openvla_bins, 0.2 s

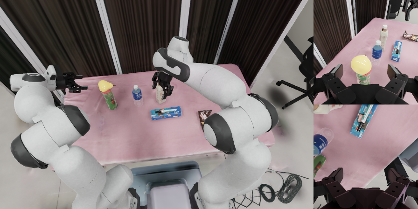R 11 -65 1051, -31 71 63, 59 66 -46, 85. L -413 -127 1059, 75 -9 66, 51 71 -49, 85. Camera 1135, -3 -56 -83

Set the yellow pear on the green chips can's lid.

128 128 128 128 128 128 255 128 128 128 128 128 128 254
